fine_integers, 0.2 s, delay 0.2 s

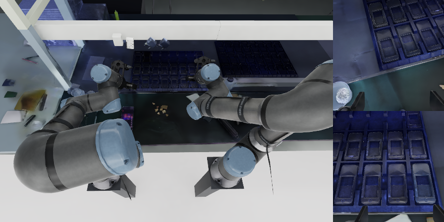R 512 -195 120, 58 0 -81, 0 -100 0, 88. L 444 219 141, 49 -13 -86, -26 -97 0, 88. Camera -199 10 920, 52 -2 -85, -2 -100 1
51239,-19486,12047,-29896,40,-9604,8760,44407,21856,14138,29438,-3910,8019,8760

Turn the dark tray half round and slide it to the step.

45607,-23171,14751,-30354,39,-8026,8758,44426,21853,14146,29435,-3903,8019,8760
